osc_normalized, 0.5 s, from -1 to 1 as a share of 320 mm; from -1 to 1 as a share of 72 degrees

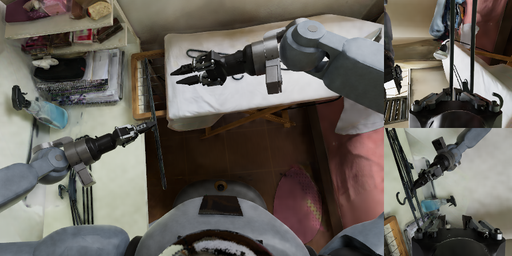R 404 106 324, -9 96 -26, 24 28 93, 31. L 316 195 201, 47 -83 -29, -11 27 -96, 8. Camera 143 0 869, 23 11 -97, 3 -99 -11

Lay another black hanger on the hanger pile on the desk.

[0.000, 0.000, 0.000, 0.000, 0.000, 0.000, 0.39, -0.209, 0.326, -0.381, 0.379, 0.072, 0.000, 1.00]
